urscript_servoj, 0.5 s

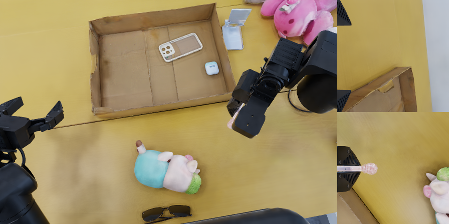R joints -68 -69 76 -131 9 13 91, 346 -204 131, -1 0 -100, 63 78 -1, 10. L joints 0 10 21 -133 -27 67 -62, 480 331 126, 78 -24 -58, -28 -96 1, 108. Camera 154 25 769, 33 -6 -94, -17 -99 0
servoj([-1.1930, -1.2095, 1.3242, -2.2934, 0.1616, 0.2197, 1.5841]) # right
rq_move(232) # right
servoj([0.0084, 0.1661, 0.3716, -2.3299, -0.4655, 1.1717, -1.0795]) # left
rq_move(0) # left

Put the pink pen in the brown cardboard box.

servoj([-1.3375, -0.7791, 1.3369, -1.4853, 0.1496, -0.5926, 1.6505]) # right
rq_move(255) # right
